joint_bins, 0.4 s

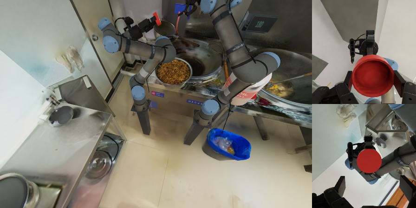R joints -41 -82 -64 -84 143 86, 228 84 724, -34 82 -46, -45 -57 -69, 88. L joints 30 -51 -102 -233 95 136, 191 178 670, 36 -82 44, -81 -4 58, 67. Camera -591 -35 1016, 52 16 -84, 25 -97 -2

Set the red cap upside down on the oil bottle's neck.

128 128 128 128 128 128 255 118 126 128 130 121 132 80
